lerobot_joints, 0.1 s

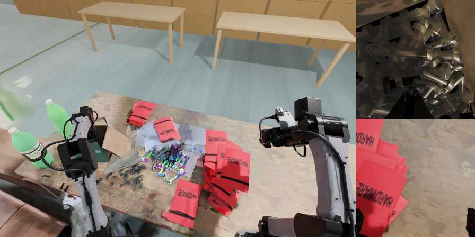R joints -13 76 99 -84 -7 -12, 274 -347 323, 50 2 -87, 1 -100 -1, 94. L joints 18 139 125 -63 -7 -51, 495 493 66, 18 18 -97, 93 -36 10, 7. Camera -123 46 867, 70 -3 -71, -5 -100 0
{"right_j1.pos": -12.7, "right_j2.pos": 76.0, "right_j3.pos": 99.0, "right_j4.pos": -84.0, "right_j5.pos": -7.2, "right_j6.pos": -11.7, "right_grip.pos": 100, "left_j1.pos": 17.8, "left_j2.pos": 138.7, "left_j3.pos": 125.1, "left_j4.pos": -62.9, "left_j5.pos": -6.6, "left_j6.pos": -51.0, "left_grip.pos": 7}

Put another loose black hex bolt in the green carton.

{"right_j1.pos": -12.7, "right_j2.pos": 76.0, "right_j3.pos": 99.0, "right_j4.pos": -84.0, "right_j5.pos": -7.2, "right_j6.pos": -11.7, "right_grip.pos": 100, "left_j1.pos": 17.8, "left_j2.pos": 137.4, "left_j3.pos": 125.5, "left_j4.pos": -61.3, "left_j5.pos": -9.9, "left_j6.pos": -54.3, "left_grip.pos": 0}
